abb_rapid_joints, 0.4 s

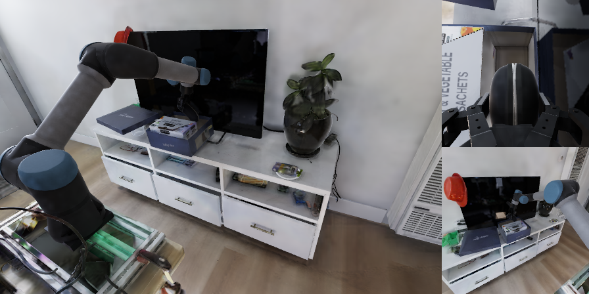R joints -180 -34 55 -115 -71 -91, 837 214 207, 8 32 -95, 100 3 9, 61. Camera -180 -632 698, 73 44 -52, 48 -87 -6
MoveAbsJ [-179.9,-33.9,54.7,-115.3,-71.3,-91.5], vmax, fine, tool0;
g_MoveTo 61.0;

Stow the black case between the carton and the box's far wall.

MoveAbsJ [-180.2,-29.6,56.6,-121.2,-69.7,-91.5], vmax, fine, tool0;
g_MoveTo 21.0;
